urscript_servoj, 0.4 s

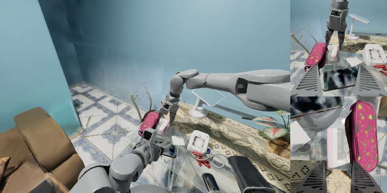R joints 12 -28 -99 -59 -12 21 62, 513 -127 49, 19 9 -98, 55 81 18, 81. L joints 84 28 36 -144 -30 50 31, 306 -54 103, 78 -41 -47, -47 -88 0, 119. Base. Camera -119 24 604, 87 -1 -50, -1 -100 1
servoj([0.2163, -0.4959, -1.7271, -1.0352, -0.2064, 0.3620, 1.0741]) # right
rq_move(84) # right
servoj([1.4596, 0.4883, 0.6286, -2.5138, -0.5193, 0.8805, 0.5342]) # left
rq_move(2) # left
set_base([0.000, 0.000, 0.0000])

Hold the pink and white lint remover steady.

servoj([0.2145, -0.4738, -1.7725, -1.0005, -0.1934, 0.3736, 1.0416]) # right
rq_move(87) # right
set_base([0.000, 0.000, -0.0003])
